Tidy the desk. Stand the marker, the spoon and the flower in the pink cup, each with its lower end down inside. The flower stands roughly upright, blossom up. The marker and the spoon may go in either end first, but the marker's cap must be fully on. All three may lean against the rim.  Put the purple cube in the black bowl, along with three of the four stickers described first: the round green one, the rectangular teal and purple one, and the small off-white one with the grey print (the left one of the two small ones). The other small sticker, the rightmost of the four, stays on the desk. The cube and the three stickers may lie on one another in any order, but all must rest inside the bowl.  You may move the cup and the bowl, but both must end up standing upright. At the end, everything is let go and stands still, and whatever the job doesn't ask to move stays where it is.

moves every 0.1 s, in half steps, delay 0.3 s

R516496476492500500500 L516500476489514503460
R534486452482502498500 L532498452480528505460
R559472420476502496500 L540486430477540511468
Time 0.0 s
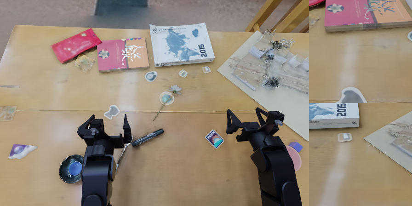C570 R577627289493536593600500507099e596625169 L466628283497537593600502502099e457625162

R580462405472504494500 L547486417470546512488
R584456398472504494500 L553484414470548512500
R580452399472504494500 L552482416472546514500
R580456396470504493500 L549488421472544511500
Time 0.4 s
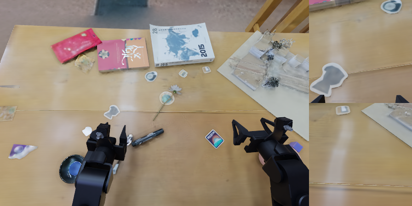C570 R582628277492553584600502508099e600623163 L473629273515553583598503480054e450622159

R580456399470504493500 L547488428476540510500
R579460400470504493500 L530490451483530508500
R577460405472504491500 L527486468490522504500
R561494440479502493500e578436463 L510488490497510503500
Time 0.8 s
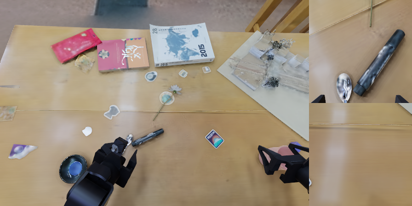C570 R596624256493574567600503506099e613617151 L484628256534572560586502449053e438617158

R544526479487502493500e565448484 L506490497
R520542500489498494500 L500494500e480490508
R506544511493500499500 L500494500e479488510
R504526510 L500494500
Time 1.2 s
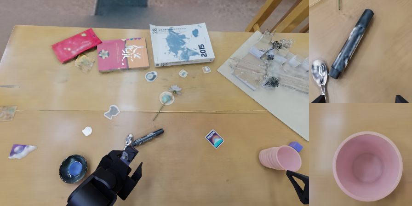C570 R609620241497584553600501504099e625607142 L487627250539577550579499439053e433615160

R506512506e513494507 L503492503
R503500506e513492507 L503494503
hold
R504498504
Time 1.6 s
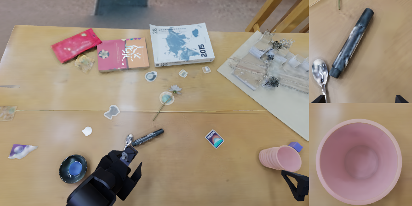C570 R610627241497587549600501504099e629604142 L487627250539577550579500439053e431614161

R503498503
R504498501
hold
hold
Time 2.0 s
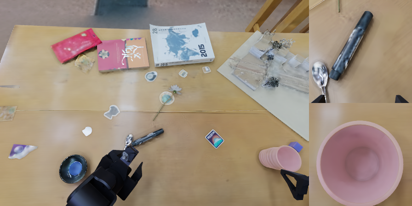C570 R610627241497587550600501504099e630604143 L488627250539577550579500439053e431614161

hold
hold
hold
R498522516
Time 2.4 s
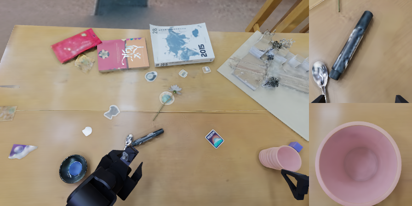C570 R610627241497587550600501504099e630604143 L488627250539577550579500439053e431614161

R498546530
R500550537
R500542534e505510534
R497530534e507508535
R495524532
R504510524
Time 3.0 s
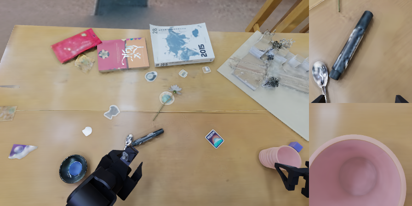C570 R611633247498587550600500504099e630605147 L488627250539577550579500439053e431614161

R503504511
R500502500500500500492
R500502500500500500492
R500502500500500500485
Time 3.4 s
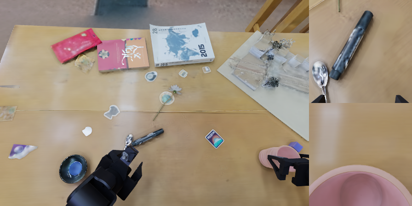C570 R610637252497587549600501504099e631607152 L488627250539577550579500439053e431614161

R501502499500500500485e507494501
R500502500500500500485e507494501
R500502497499500499485
R499500499500500500492
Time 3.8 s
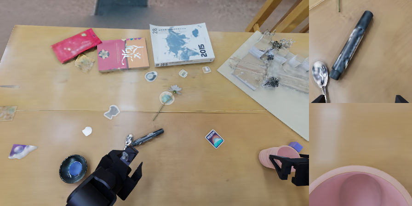C570 R610637252497587550600501504084e631607153 L488627250539577550579500439053e431614161

R497500500500500500492
R493470501500498500492
R487440504
R446434528506486500490
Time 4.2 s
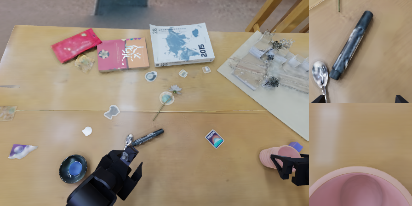C570 R610637252498587550600500504080e632606153 L488627250539577550579500439053e431614161

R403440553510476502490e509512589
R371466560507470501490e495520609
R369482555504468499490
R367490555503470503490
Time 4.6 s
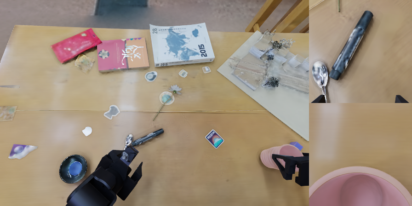C570 R604631254496588547600501508080e632607159 L488627250539577550579500439053e431614161

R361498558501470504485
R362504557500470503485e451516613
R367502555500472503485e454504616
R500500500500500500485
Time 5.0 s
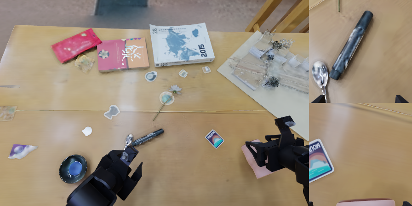C570 R580627264486587548595499530067e628612179 L488627250539577550579500439053e431614161

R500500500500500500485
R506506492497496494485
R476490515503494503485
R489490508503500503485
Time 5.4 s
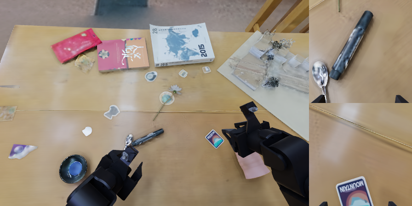C570 R565627271481587546592499540042e622613195 L488627250539577550579500439053e431614161

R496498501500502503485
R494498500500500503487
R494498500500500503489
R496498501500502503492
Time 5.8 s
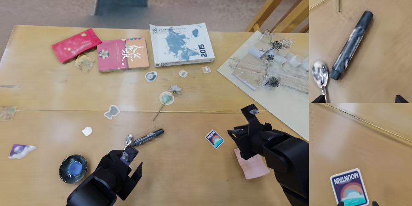C570 R565627271481587545591498542019e624612194 L488627250539577550579500439053e431614161

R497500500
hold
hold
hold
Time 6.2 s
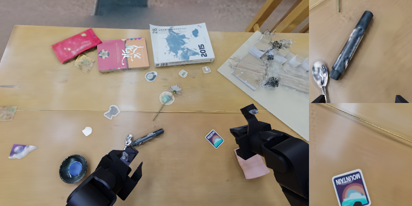C570 R564627271480587545591498542000e623613194 L488627250539577550579500439053e431614161

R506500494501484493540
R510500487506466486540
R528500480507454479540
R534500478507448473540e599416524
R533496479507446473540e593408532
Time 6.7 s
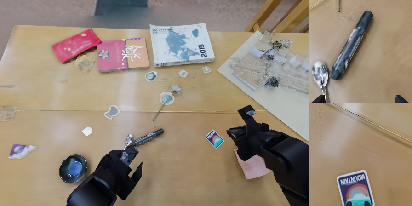C570 R563628270478587545587497549020e625611194 L488627250539577550579500439053e431614161

R531494478509442472540
R527496476509446475527
R526498475507446476513
R527498476507444476500
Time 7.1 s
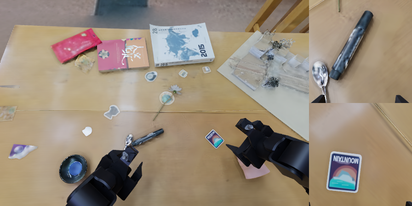C570 R567628266475588540561482577080e640598198 L488627250539577550579500439053e431614161

R534498478506446475500
R533500479507448473500
R534502481507448473500
R533502479507448473500
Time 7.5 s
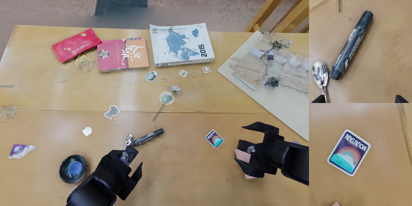C570 R570628260473590534521471593098e648586201 L488627250539577550579500439053e431614161

R537500483509448475500
R533498479507448476500
R534498481509448475500
R527496476509446475500
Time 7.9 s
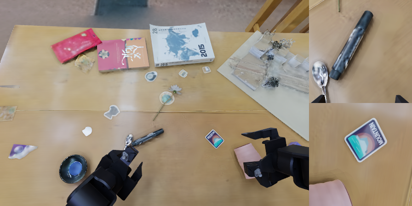C570 R574628255474592529478466591098e652578205 L488627250539577550579500439053e431614161

R526494475509446477500
R523492472509444477500
R524492471507444476500e514438526
R520490469509442477500e515418536
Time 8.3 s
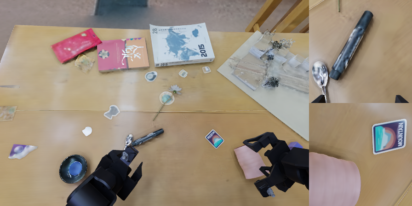C570 R580629252480595525440468573098e654573208 L488627250539577550579500439053e431614161

R529490466509442475500
R526496455504442476500
R523498455503442475500
R527498456503444475500
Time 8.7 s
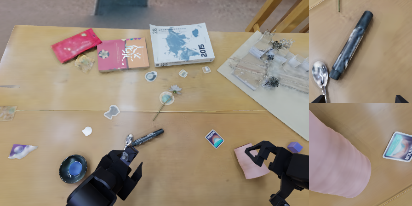C570 R584629249485596524412476541098e655563214 L488627250539577550579500439053e431614161

R527500456502444476500
R527516462502454479500
R524528471502462482500
R517538483497478489500
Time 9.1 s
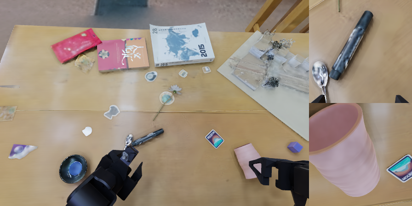C570 R587628244491596525400490501098e654551221 L488627250539577550579500439053e431614161

R511540494496494493500
R507526507
R503514497
R506506492
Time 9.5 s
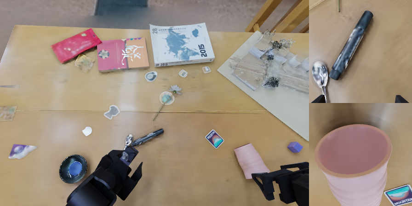C570 R590633241494597525402499478098e653546225 L488627250539577550579500439053e431614161

R506506492
R506506492
R506506492
R504506493
R504504496
R503502497
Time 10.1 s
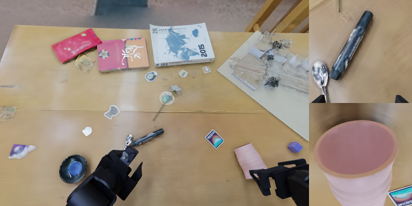C570 R590634242495597525402500478098e652547226 L488627250539577550579500439053e431614161

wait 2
R497518511497490500500
R493536524494482500500
R501544535499488496500
R498536541504494496500
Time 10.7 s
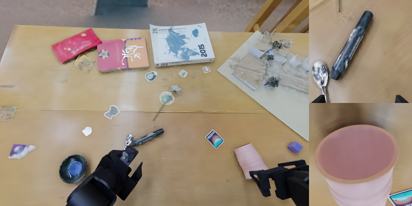C570 R590636241494597523403499477098e651547227 L488627250539577550579500439053e431614161

R496536527e490534504
R496540521e493540499
R493540513
R491530523
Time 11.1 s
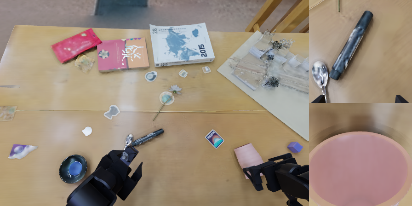C570 R590645245494598521405501469098e648550230 L488627250539577550579500439053e431614161

R488512523
R490502515
R490496513503500503460
R489496511503500503460
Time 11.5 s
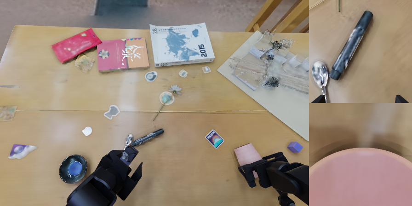C570 R590651245495598519405501469098e647555230 L488627250539577550579500439053e431614161

R490494510503500503460
R490494510503500503460e501508496
R491496508501500501460
R494498506501498501460
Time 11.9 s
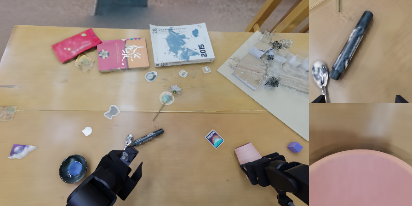C570 R590652246495598520405501469075e647555230 L488627250539577550579500439053e431614161

R497498503
hold
hold
hold
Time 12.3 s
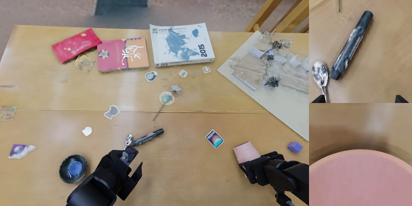C570 R589652247493598520405500469075e647556230 L488627250539577550579500439053e431614161

hold
hold
R501468501
R500438500
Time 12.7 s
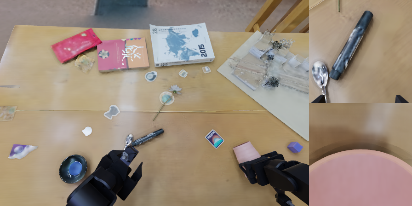C570 R589652247493598520405500469075e647555230 L488627250539577550579500439053e431614161

R482408510499506507490
R476402510494512511490
R443428525487528524490
R418456542481540532490
R406480556481542535490
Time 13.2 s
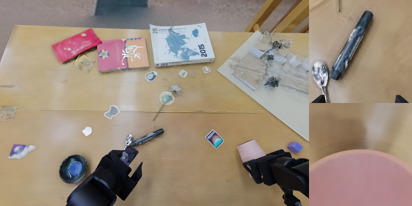C570 R587641247494598517404499471075e648551230 L488627250539577550579500439053e431614161

R403496556477542534490
R413498557476546532490
R413496557477546534490
R412496556474546534490
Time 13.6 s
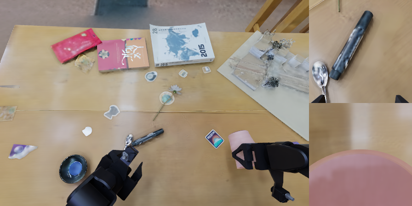C570 R572633254476597506403476500075e646555231 L488627250539577550579500439053e431614161

R413498554473546532490
R412498556474548534490
R412498553473548535490
R415500550471546534490
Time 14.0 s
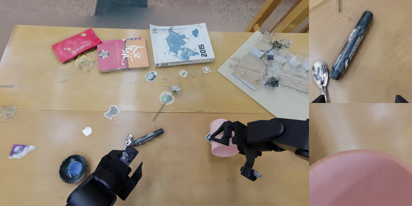C570 R553632264455589500416458535075e638569233 L488627250539577550579500439053e431614161

R413498552470546535490
R412496550471546536490
R413500549470546535490
R412500547469546536490
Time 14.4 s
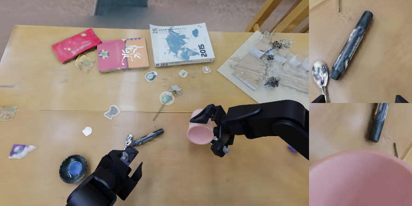C570 R535631274436577503444450566075e626586233 L488627250539577550579500439053e431614161

R412500547469544536490
R413500543469544536490
R415500544470544535490e400558469
R412500542470544535490e396552468
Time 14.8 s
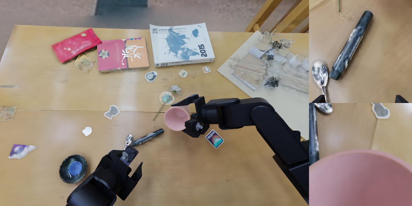C570 R517629284421560513480456588075e610601230 L488627250539577550579500439053e431614161

R409498542469544536490
R413498537470540535490
R418500536470540535490
R433510526476532529490
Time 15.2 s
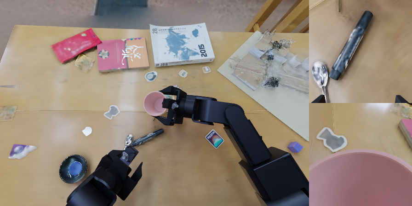C570 R497628296416543532524476594075e588611224 L488627250539577550579500439053e431614161

R446520516480522522490e451500498
R472536514484516513490e482494507
R479544504491508506490
R486542500
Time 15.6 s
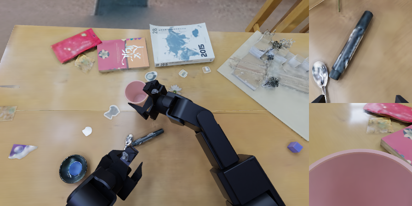C570 R484627302417532546547496588075e573614221 L488627250539577550579500439053e431614161

R484536498
R490534498
R494532500e510486524
R494516500e511488520
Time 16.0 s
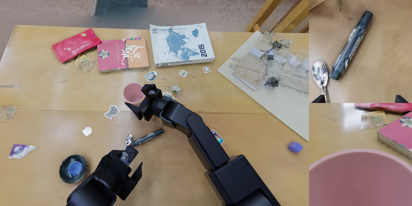C570 R481636304419530550554504584075e570614222 L488627250539577550579500439053e431614161

R499504499
R514502509
R515500510
R515500510
